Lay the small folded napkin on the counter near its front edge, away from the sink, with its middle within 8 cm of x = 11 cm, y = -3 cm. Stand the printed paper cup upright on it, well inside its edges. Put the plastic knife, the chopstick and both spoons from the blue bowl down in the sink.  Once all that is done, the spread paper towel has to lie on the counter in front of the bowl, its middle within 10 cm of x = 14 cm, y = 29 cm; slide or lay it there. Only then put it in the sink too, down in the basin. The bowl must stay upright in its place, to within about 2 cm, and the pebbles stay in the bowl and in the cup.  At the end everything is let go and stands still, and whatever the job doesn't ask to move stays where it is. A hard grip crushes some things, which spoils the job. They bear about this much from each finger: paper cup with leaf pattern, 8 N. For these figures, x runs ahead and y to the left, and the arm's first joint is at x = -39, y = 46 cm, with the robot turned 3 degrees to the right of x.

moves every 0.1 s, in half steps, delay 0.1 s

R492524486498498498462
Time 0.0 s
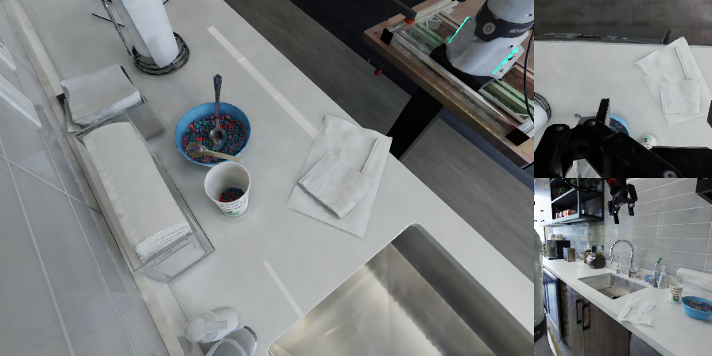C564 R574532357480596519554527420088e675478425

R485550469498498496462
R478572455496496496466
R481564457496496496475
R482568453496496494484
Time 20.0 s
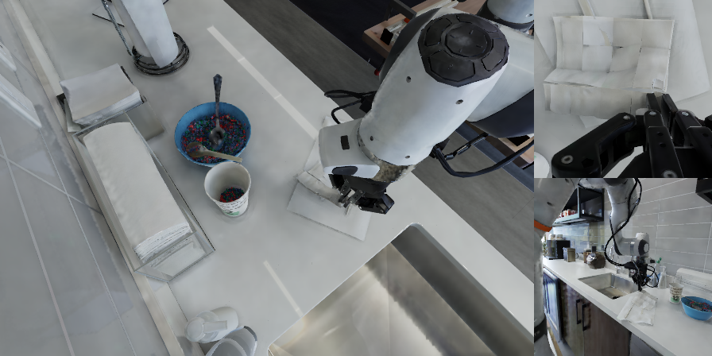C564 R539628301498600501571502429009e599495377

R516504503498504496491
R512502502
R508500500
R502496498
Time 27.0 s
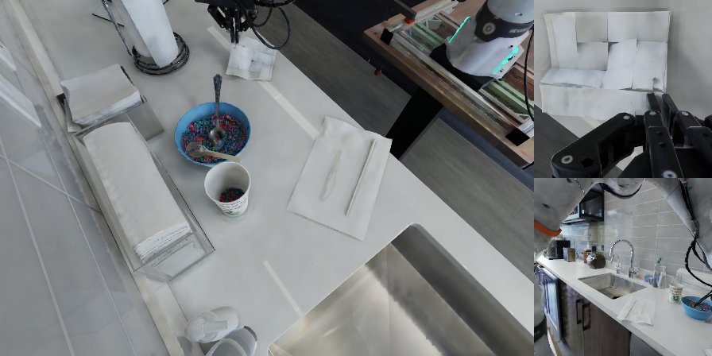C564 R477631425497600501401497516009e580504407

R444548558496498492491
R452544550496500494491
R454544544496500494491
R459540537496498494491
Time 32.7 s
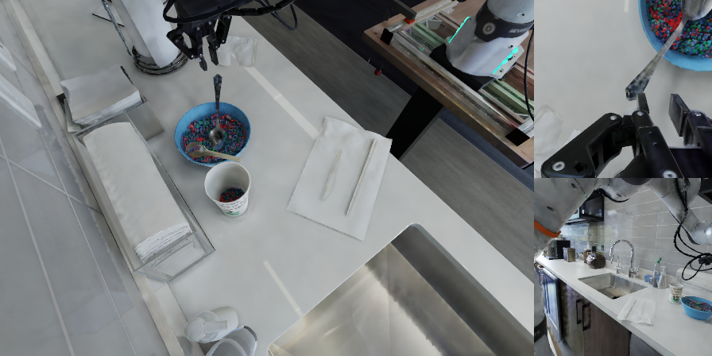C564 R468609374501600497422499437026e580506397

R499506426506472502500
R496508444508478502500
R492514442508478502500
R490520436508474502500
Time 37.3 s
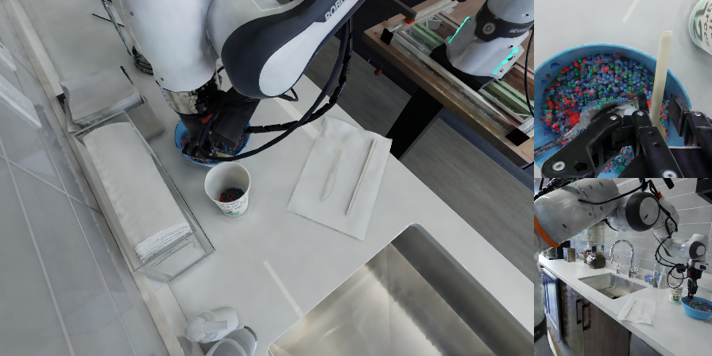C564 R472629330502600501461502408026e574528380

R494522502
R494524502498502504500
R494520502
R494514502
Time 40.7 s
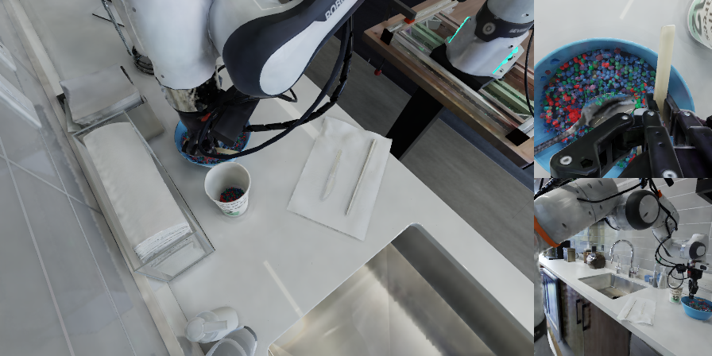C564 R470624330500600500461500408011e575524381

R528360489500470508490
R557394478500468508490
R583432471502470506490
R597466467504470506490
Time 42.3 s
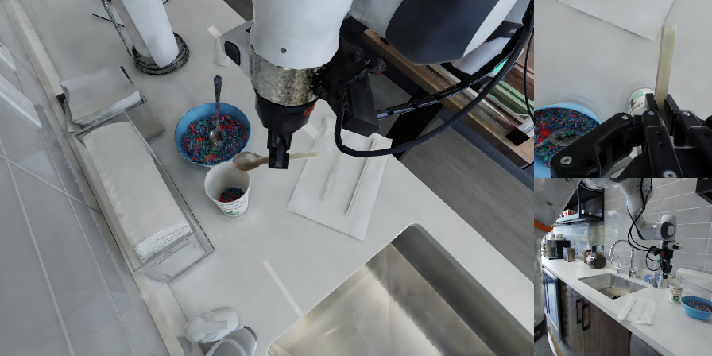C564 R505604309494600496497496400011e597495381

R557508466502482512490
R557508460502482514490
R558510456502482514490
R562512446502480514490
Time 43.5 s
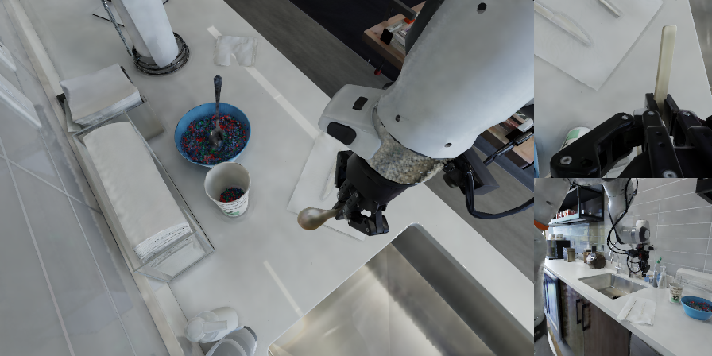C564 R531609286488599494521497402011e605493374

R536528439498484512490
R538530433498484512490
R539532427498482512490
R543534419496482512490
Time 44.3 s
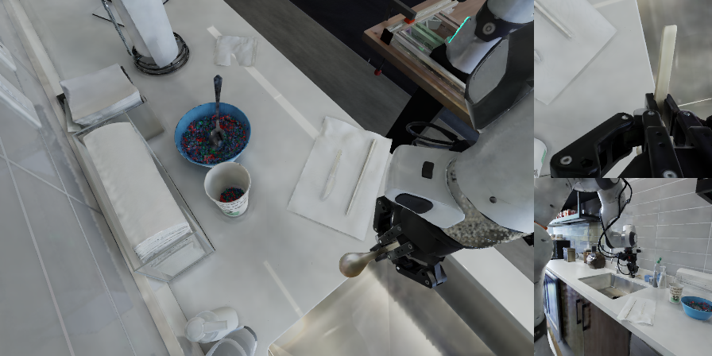C564 R546615271485599492535498406011e607496367

R531528423496484510490
R535530419496484510490
R537530415496484510490
R541532407496482512490
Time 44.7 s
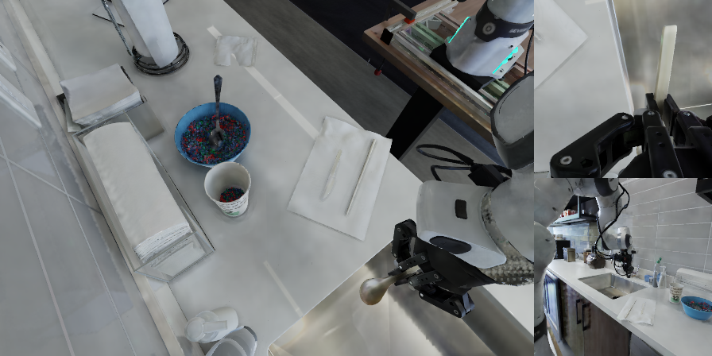C564 R553618262484598491542499409011e608499363

R533528421494484510490
R535536419494484510490
R535542419494482510490
R539548411494480512490
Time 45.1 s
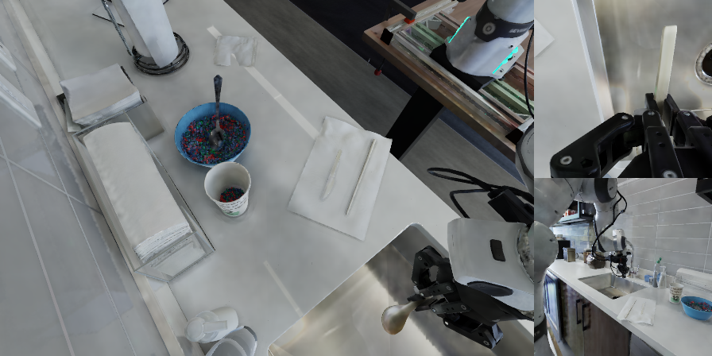C564 R559621254483598490548499412011e609503358

R531542425496482510490
R528556429496484510490
R522568433494486510490
R522582433494488510490
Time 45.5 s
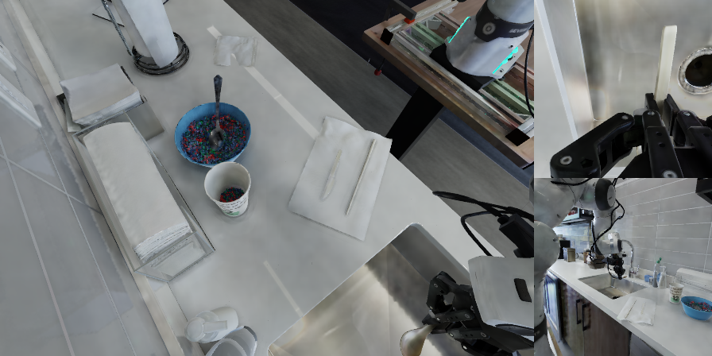C564 R566627246482598488555500417011e610509353

R514570444494490508490
R508578454494492508490
R501584462494494508490
R497596466494496508490
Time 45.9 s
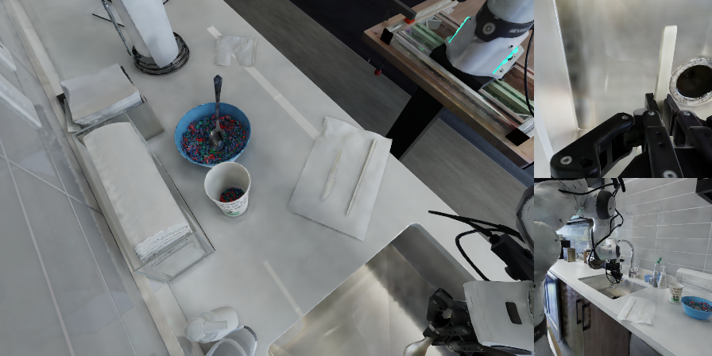C564 R569637242482598488557500418011e610515349

R499580468494496508490
R499584470494496508490
R497588472494496508490
R497596474494496508490
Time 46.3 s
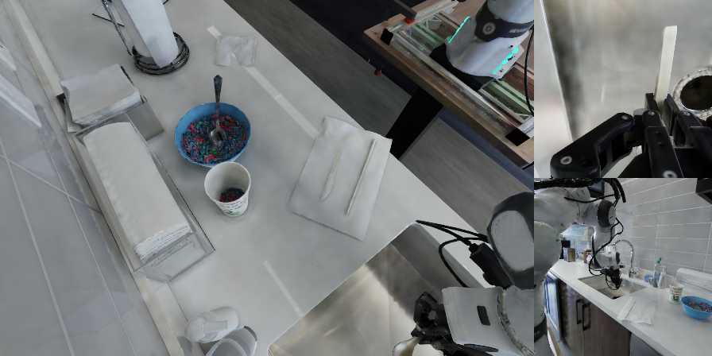C564 R569648241483598488557500418011e609523345

R497580476494496508490
R497586476494496508490
R497588476494496510490
R497594474494496510490
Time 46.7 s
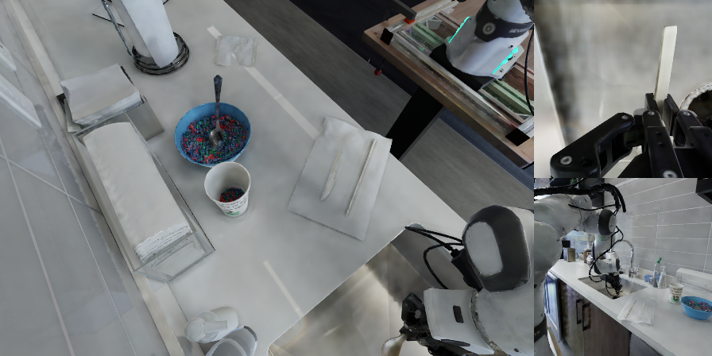C564 R569660242483598488557500418011e608531342

R499582474494496508490
R501576474494496508490
R499566474494496508490
R497558476492496508490
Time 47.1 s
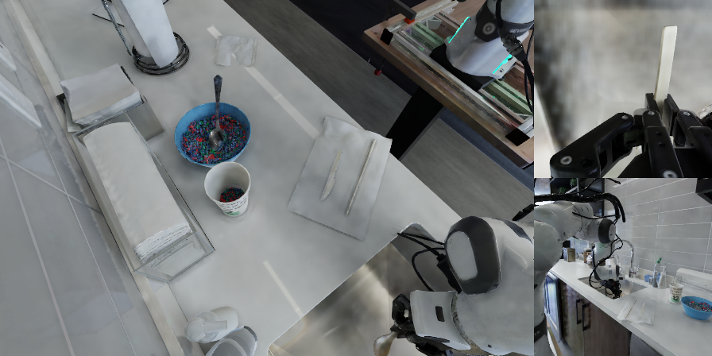C564 R569671242482598489557501418011e608539340

R499552476492494508490
R499546478494494508490
R499538478494494508490
R501534478494494508490
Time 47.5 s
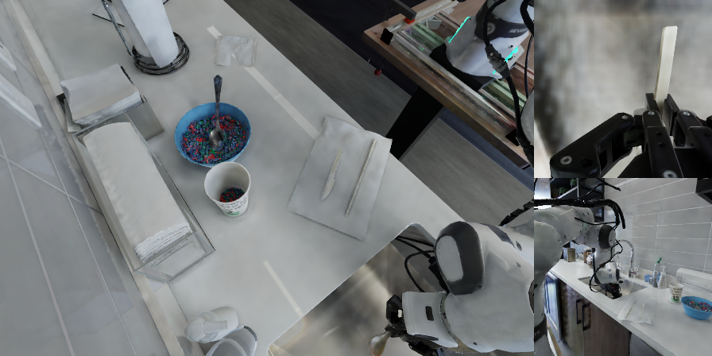C564 R569678242482598488557501418011e608545339

R501532478494494508490
R501532480494494508490
R501532480494494508490
R501528480494494508490
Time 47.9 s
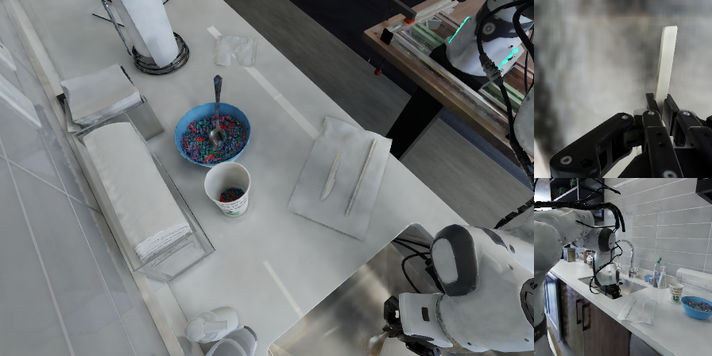C564 R569681241482598488557501418011e609548339

R503522480494494508490
R503516480494494508490
R503512482494494508490
R503510482494494506490
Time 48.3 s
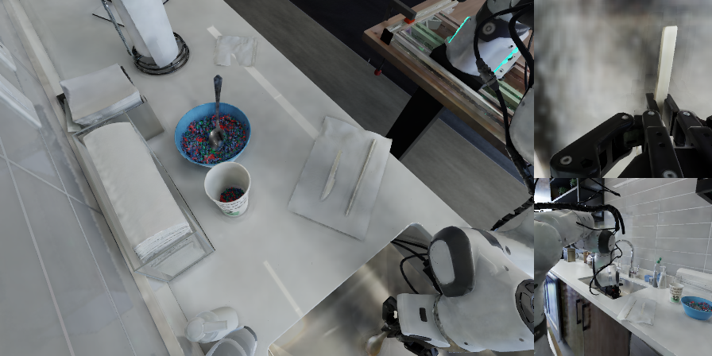C564 R569682241482598488557501418011e609550339

R503512484494496506490
R502512488496496506490
R502510492
R500504494
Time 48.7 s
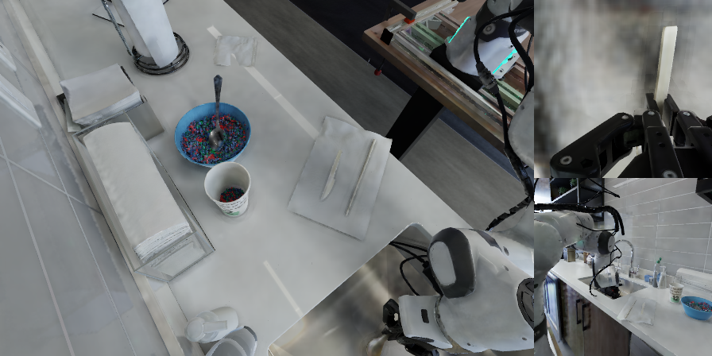C564 R569683240480597486559500419011e609551339

hold
R496496498
R496496502
hold
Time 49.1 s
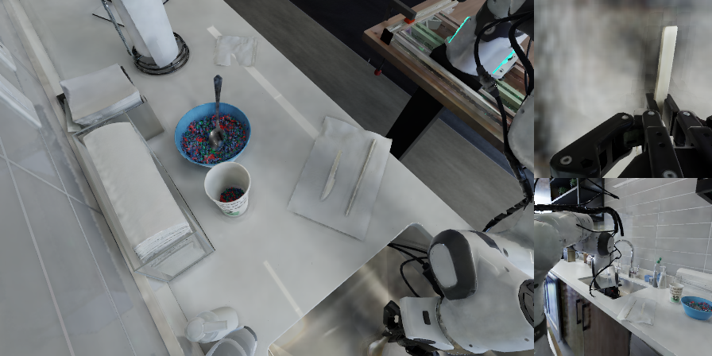C564 R569683238479597485559500419011e610552338

R502500504
R502500504
R502500504
R502500504
R502500504
R502500504
R502452504500500498521
R502406504500500498521
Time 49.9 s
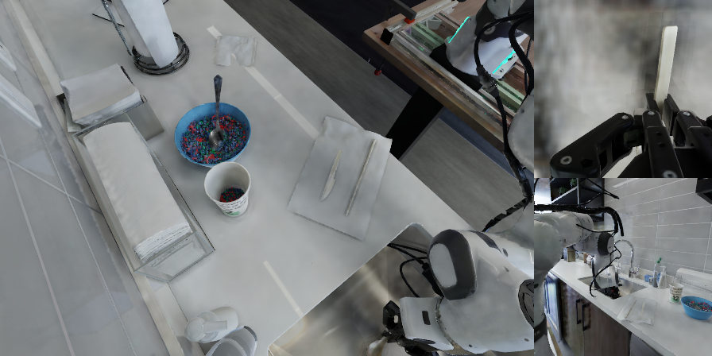C564 R568683238478596485559500419011e610551338

R502360506502498498520
R506332512504496496512
R509322524508490492500
R513324536512484490500
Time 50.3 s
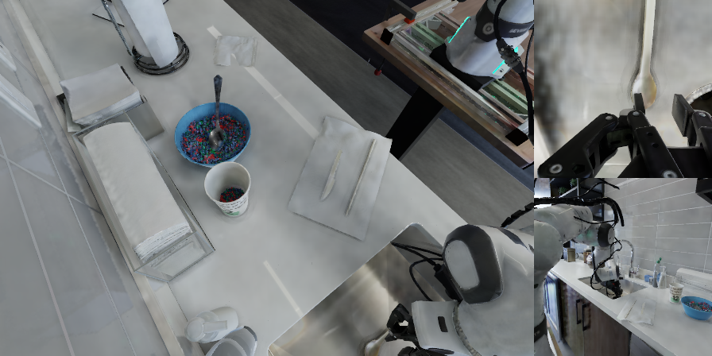C564 R566663235478596483559499419032e609538341

R514330549514480488500
R514334555514478488500
R509352580516474487500
R502368604517472485500
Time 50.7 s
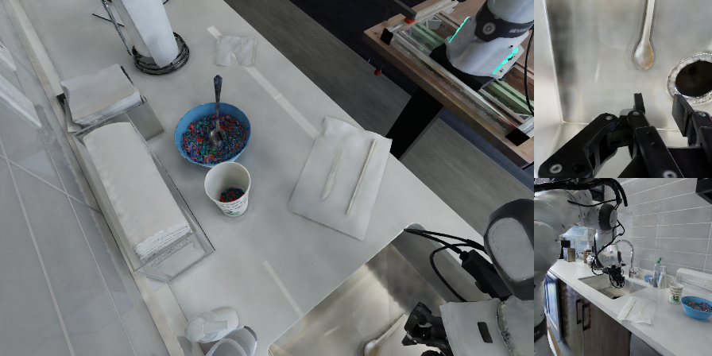C564 R564639238481597485566502425032e607521348

R500410620515474484500
R498444626512478486500
R502468626510480488500
R513482597508484488500
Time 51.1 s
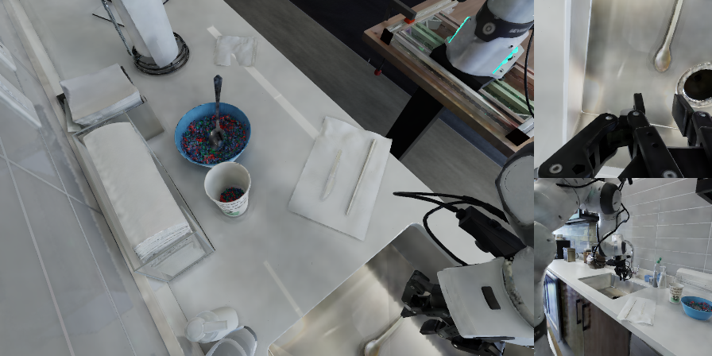C564 R559628251485598489572503431032e604509356

R513488591506484488500
R509492586504484490500
R503494594502484490500
R505492576500488492500
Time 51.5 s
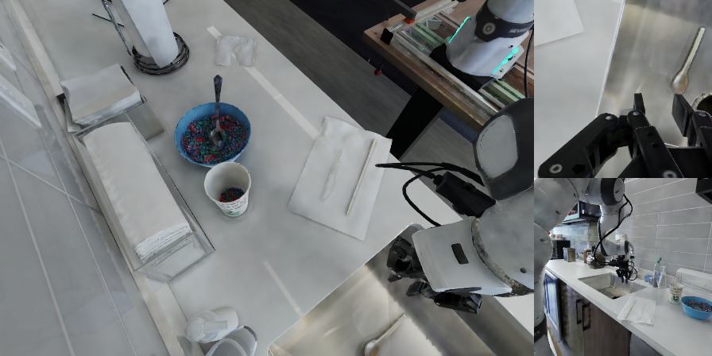C564 R557628264488599493577505436032e603503363

R503490578500488492500
R503490582500486492500
R499492590500484490500
R501490572498488492500
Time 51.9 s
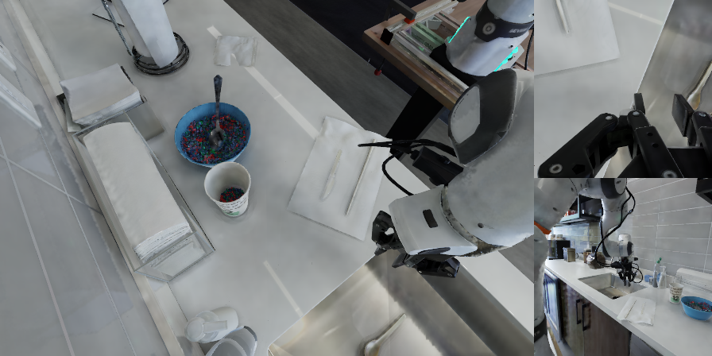C564 R553630277490599495580505440032e601499369

R499490574498488492500
R501490578498488492500
R499492586500486492500
R502490570498488492500
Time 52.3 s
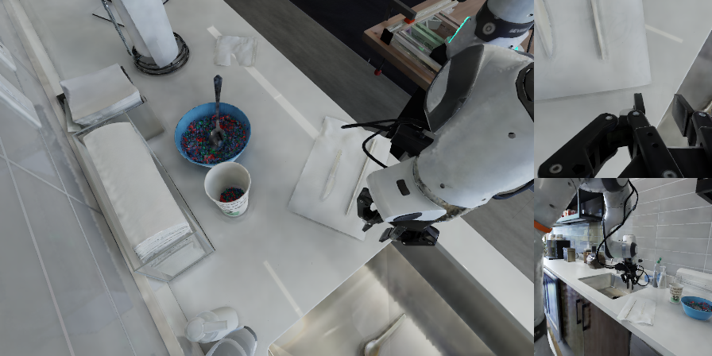C564 R550631287492600496582504443032e600497374

R499488572498488494500
R497490574498486494500
R495490584500486492500
R500490566498488494500
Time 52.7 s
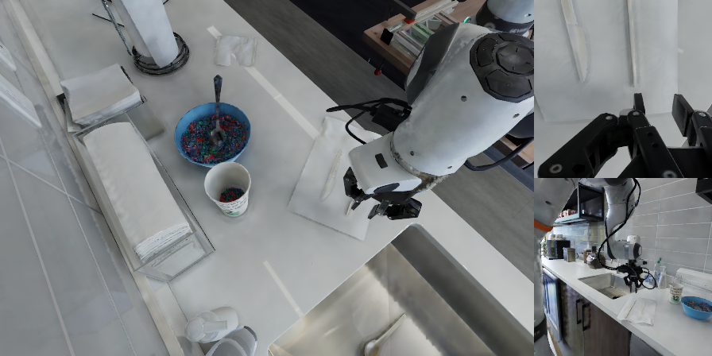C564 R547632299494600498585504448032e599494379

R498490568498488494500
R497490572498486494500
R495492578498486494500
R498490564498488494500
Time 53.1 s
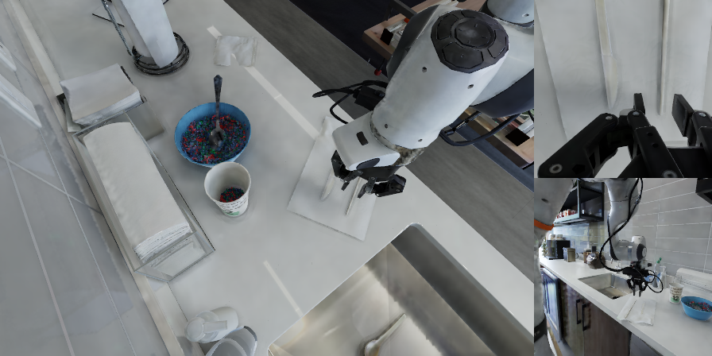C564 R544633311496600500588503452032e598492383

R500488558496490494500
R502488546496490496500
R505488540496492496500
R505488534496492496500
